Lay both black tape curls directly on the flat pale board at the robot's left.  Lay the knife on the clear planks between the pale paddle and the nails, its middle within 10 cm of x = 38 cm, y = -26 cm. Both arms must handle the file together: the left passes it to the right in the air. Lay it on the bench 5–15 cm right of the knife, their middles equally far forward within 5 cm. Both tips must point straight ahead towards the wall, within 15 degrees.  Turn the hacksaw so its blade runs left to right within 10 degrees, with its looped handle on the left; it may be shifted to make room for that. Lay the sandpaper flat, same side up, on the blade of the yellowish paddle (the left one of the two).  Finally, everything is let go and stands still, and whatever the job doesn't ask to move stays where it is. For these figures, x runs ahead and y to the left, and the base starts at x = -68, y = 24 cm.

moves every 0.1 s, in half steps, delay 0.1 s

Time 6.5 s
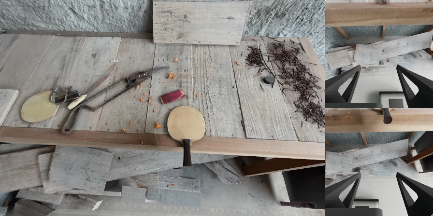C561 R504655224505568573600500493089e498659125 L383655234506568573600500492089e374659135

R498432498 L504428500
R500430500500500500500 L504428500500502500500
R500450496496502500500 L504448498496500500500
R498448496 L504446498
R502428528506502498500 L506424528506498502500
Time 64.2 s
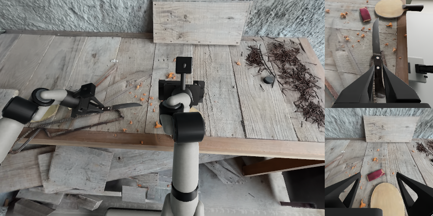C561 R510612335504550587600500495089e506628228 L437640324568573506507502400020e371609237

L500494498
L500494500
hold
hold
R484500497501494512460 L506490506491492488490
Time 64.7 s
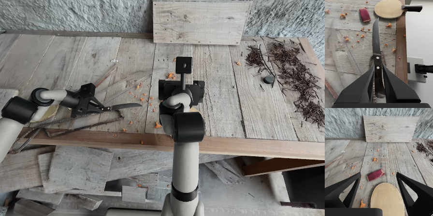C561 R510612335504550587600500495089e505628228 L437640324568573506507502400020e371609237

R468502493501490526460 L510482510483484477490
R456506492502488534473 L513478515481480469490
R451510490502488534494 L521482511481482469490
R449510490502486534500 L519482513481482469490
R453508490502486536500 L517478515481482471490
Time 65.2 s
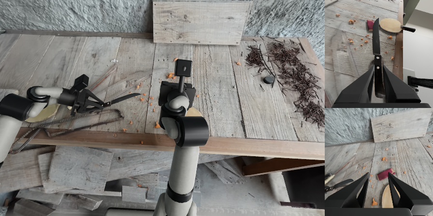C561 R502613334487547587598521503047e499631228 L438635326581559506519485403020e374612237

R455506490502486534500e452514502 L517478517481480471490
R453506490502486534500e450512500 L519478517481480471490
R453506490502488534500 L519480515481482469490
R455508490502488534500 L517482515481482469490
R453506488502488534500 L517482515479480471490
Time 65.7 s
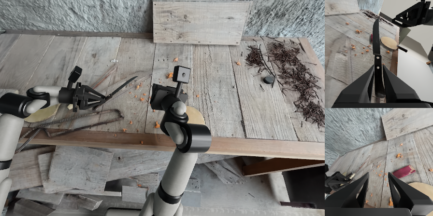C561 R492614332466539586587548513047e489634228 L441629330592537512527462411020e380616238

R453504488502488534500 L519482515479480471490
R453504488502486536500 L519480515481482471490
R455504490502486536500 L519480515481482469490
R457506490502488534500e478510491 L517480515479482469490
R453508490502486534500e479510489 L519480513479482471490
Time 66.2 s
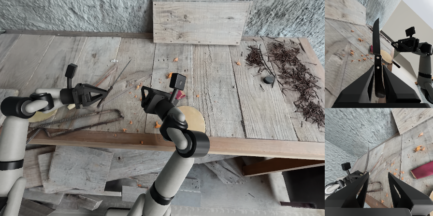C561 R481614330447524582568570523047e480636227 L444624334596516523528440425020e387622238

R462512492499490532500 L519480515481482471490
R464510492502490534500 L519480513481482469490
R457502490504488536500 L521476513481482469490
R460504492502488536500 L521476513481482469490
R462504492502490536500e487512485 L521474513481482469490
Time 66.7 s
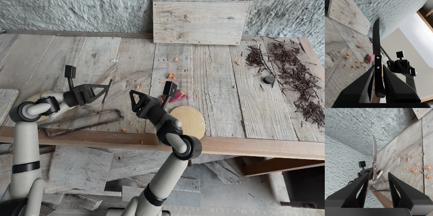C561 R471616327435507576544585530047e474638225 L446620338593497537521422441020e400627237

R460502492502488536500e493516482 L519474513479482469490
R480512495499494518500 L516482507487490483490
R482512497499496514500 L516484505491492484490
R478500495501494518500 L512484509489490482490
R474498495503494522500e503512486 L512484509487488481490
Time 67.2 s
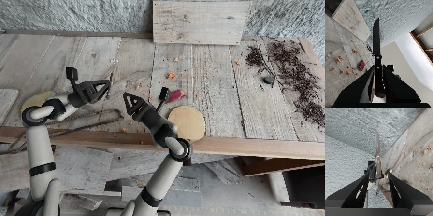C561 R464618326430492571522592532047e472641223 L448616340586485550511412454020e413629236

R482500497501496514500e513514485 L512488503491494488490e520500495
R490510496498496508500 L508488504494494490490e512502495
R494510498498498510500 L502496506494492492490
R490506496499498514500 L500500508492490490490
R488502497501496514500 L504488508491492486490
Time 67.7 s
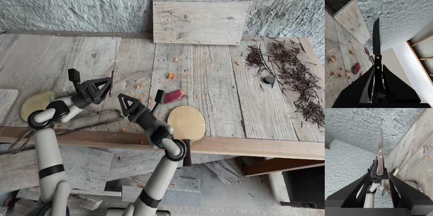C561 R460618325429483568510594534047e472643220 L450615341581480556504408462020e420629235

R484496497503494514500e512508489 L504486508491492486490
R488498497503496512500e518510489 L506488506496494492490e508500496
R498506498 L506490504e496504496
R502508500 L500504502
L492510504
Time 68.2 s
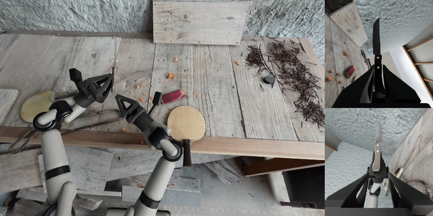C561 R457618325428477566502594535047e473644219 L452610342577475559497407464020e424628234

L496508504
L496506504
L498502502
hold
hold
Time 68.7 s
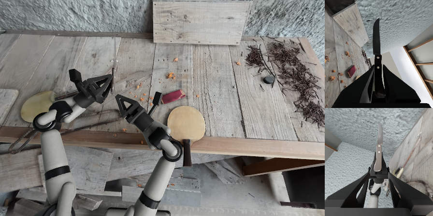C561 R457618325429476566501594535047e473644219 L452611342577476560498406465020e424628234

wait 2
R487494513
R477490523
R475488521
R481480519
R481480517
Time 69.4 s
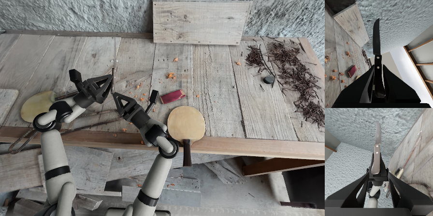C561 R454618328429477566501594534047e473644220 L452612342577477560498406465020e424628234

R483484517
R487484515
R487484513
R488484511
R486484511
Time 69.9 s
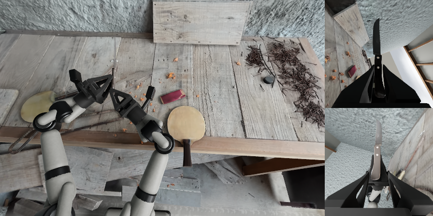C561 R451617331429477566501594534047e473642221 L452612342577477560499406465020e424628234

R487484513
R490486508502500498460
R496486504502500498460
R498490502502500498474
R500494502500500500486 L502494498
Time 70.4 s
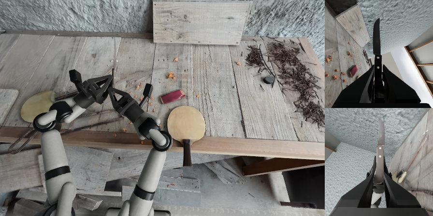C561 R449616332429476566501594534022e472641223 L451613343576478561500406466020e424628234

R500494502500500498486 L502494498
R498494502500500498486 L502492498
R496492502 L502492500
R498494502 L502496500
R500494502
R500496500
R498496500
R498496500
hold
L502498500500502500524
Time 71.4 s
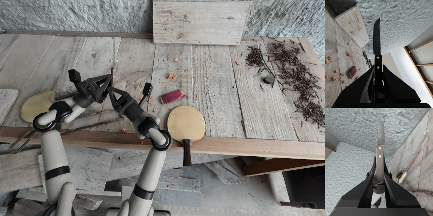C561 R449615332428477566501594535022e472640223 L451612343576477561499406465020e424628234

L502500500500502500524
L500502500498500500519
R502504500 L496498500
R502504498
R502504498
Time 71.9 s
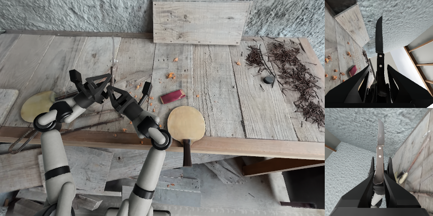C561 R449614332428476566501594535022e472640223 L451612343576477560499406466042e423629234

hold
R527502489500500498490 L477506485502502504540
R557502479500502496490 L454514468504504506540
R579502474500504494490 L440522463504502508527
R553498481 L455524474500502506507
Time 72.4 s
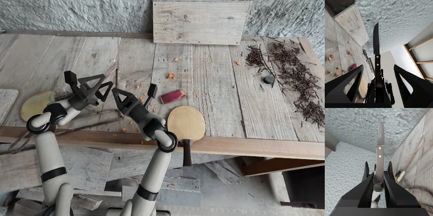C561 R455615330428479566504594534022e474641223 L447613339578478558501407464079e420631233

R549504488497502486490 L465518482507506512500e441524491
R562508489497504476490 L467516482513510519500e416522494
R568504491499506474490e558500497 L463522486511510523500
R564506493499506472490e564500495 L459524490511508523500
R570512493497506470490 L467518488513512525500
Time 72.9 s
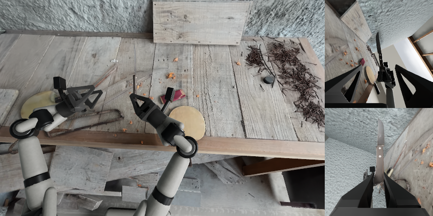C561 R470620327428493569519593530022e483641222 L438618333584484551509410457082e406636231

R562504495499506474490 L470518491511510523500
R564504493497506474490 L464522492511508523500
R566512493495506470490 L463524490513510525500
R564510495497506472490e562490489 L466520492511508523500e422480492
R564510493497506472490e567488485 L462520492511508523500e424474492
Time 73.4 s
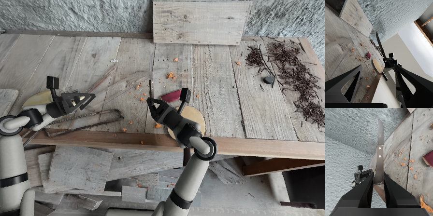C561 R485625325432512572542587525022e495640221 L431622330591496541521418446082e389635230

R570512493497506470490 L461520488513510525500
R560506495499506474490 L462518492511508523500
R560504497499504472490 L464520492511508523500
R564506495499504472490 L465518488513512525500
R562504495499504474490 L465518490511510524500
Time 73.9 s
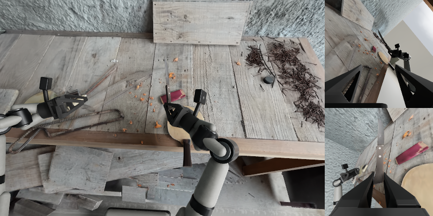C561 R500630323440532574563576518022e509638218 L424627327594510533530429436082e374629228

R560508495497506474490 L461516490513510523500
R564510497497506472490 L463520488513512525500
R558504497499504474490e559470477 L465518490511510524500
R560504495499504474490e561466475 L465514490513510523500
R566510493497504472490 L465518488515512525500
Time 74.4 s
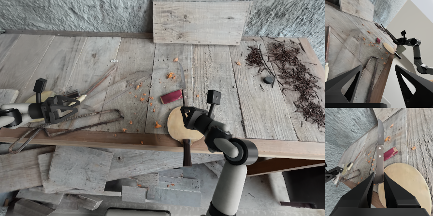C561 R515634321453547575580559512022e521632213 L416632324593525526536443427082e364623226

R562508495499506474490 L467516488511510522500
R562508497499504474490 L465516488511510524500
R564512495497504472490 L465516486515512525500
R560510495497504474490 L467514488513512523500
R560506497497504474490 L467516488511512524500
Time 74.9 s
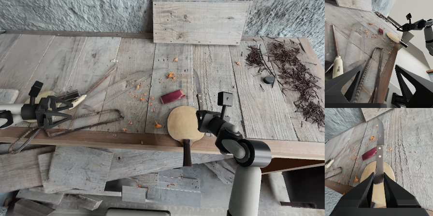C561 R531639319470560574592539506022e531626208 L409636321589540522539459418082e357618223

R562510497497504472490 L465522484511512525500
R560506495499504476490 L467516488511510522500
R560506495499504474490 L465516486513512521500
R564514495497504472490 L467522484513514525500
R558516495497504476490 L467520484511512524500
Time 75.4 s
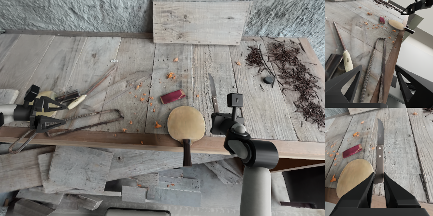C561 R546643318488568573599516501022e537620205 L401639318582554519537476410082e352613220

R552522496497504478490 L463524482511512525500
R548534496497502478490 L457528480513516531500
R530548497497500488490 L451532478516518533500
R512552497 L451530476516518533500
R496542500 L469520483509510522500
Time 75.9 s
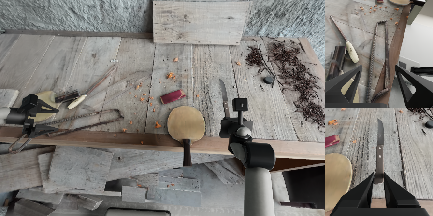C561 R558650317503570571600500497022e539618203 L392645315569570518529496404082e348610216

R494530500 L488512491500504510500
R494510502502498502521 L498506496
R494502502502498502521 L498504498
R494502502502498502517
R494502502
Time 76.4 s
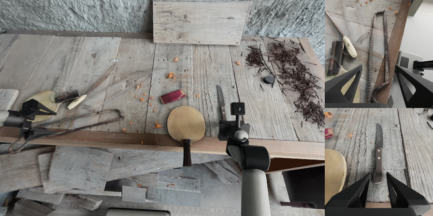C561 R558655317503571570600500497040e539619203 L389647313565574518527500404082e346608214

R494500502
R494502502
R496500502
R498470502
R498448500
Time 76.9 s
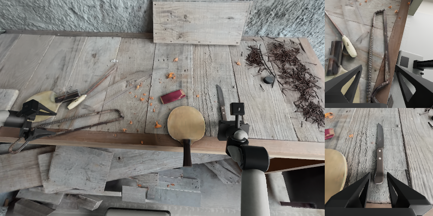C561 R558656317502571571600500498041e539620203 L389647313565574517526500403082e346609214

R498438500
R504448504
R504458502
R500466498
R500464500
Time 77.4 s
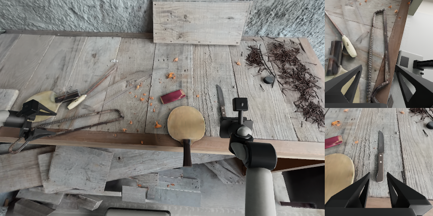C561 R557648317500571571600501498041e539617203 L389648313565574517526500403082e346609214

R502460502
R502466500
R504472500
R504472500
R504470500
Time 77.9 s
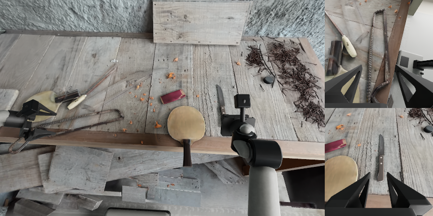C561 R556643317500571571600501499041e540615204 L389648313565574517526500403082e346609214

R504472500
R504478500
R504482500
R504488498
R504488498
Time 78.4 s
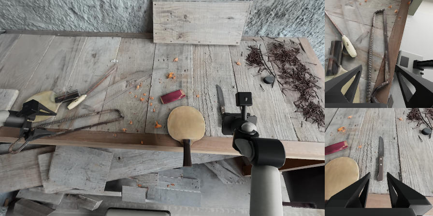C561 R557640317500571571600501499041e540614205 L389648313565574517526500403082e346609214

R504488498
R504490498
R502490500
R500492502
R500494500
hold
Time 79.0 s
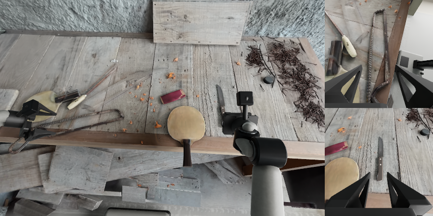C561 R557639317501571571600501498041e540614205 L389648313565574517526500403082e346609214

hold
hold
hold
hold
L503492516502484498460
L506488534502470498460
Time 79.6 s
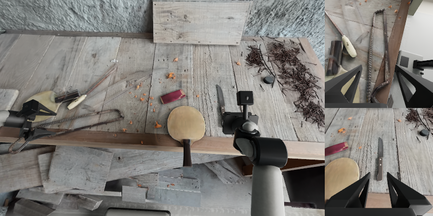C561 R557639317501570571600501498041e540614205 L389648313564574518528500404076e346609214

L512480543504464496463
L520478543504464494484
L518474545504464494500
L516474545504464496500
L516476541504468496500
